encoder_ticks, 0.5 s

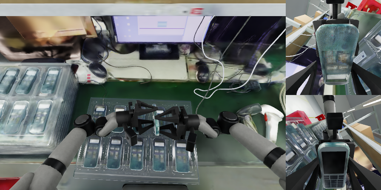R joints -24 32 -47 -77 -34 -67 -2, 378 32 159, -5 100 2, 50 1 87, 53. L joints -14 40 -30 -82 -31 -67 -11, 411 43 146, 12 -99 -6, -48 0 -88, 64. Camera 194 78 700, 48 1 -88, 1 -100 -1
1770,2416,1511,1176,1662,1284,2025,53,1885,2501,1703,1112,1697,1286,1922,64

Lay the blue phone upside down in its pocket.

1689,2483,1460,1127,1691,1338,1944,42,1821,2547,1676,1089,1690,1307,1851,66
